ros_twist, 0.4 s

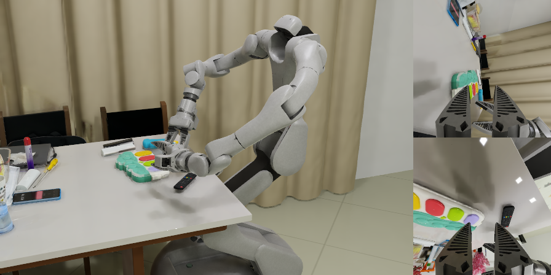R 464 -86 85, 46 43 -78, -64 77 5, 68. L 563 10 137, 31 -93 -18, -10 -22 97, 74. Camera 969 1680 827, -33 -88 -34, -94 35 0

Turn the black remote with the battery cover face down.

right_twist: {linear: {x: -0.075, y: 0.108, z: 0.001}, angular: {x: -0.01, y: -0.08, z: 0.19}}
right_gripper: {position: 0.068}
left_twist: {linear: {x: 0.000, y: 0.000, z: 0.000}, angular: {x: 0.00, y: 0.00, z: 0.00}}
left_gripper: {position: 0.075}
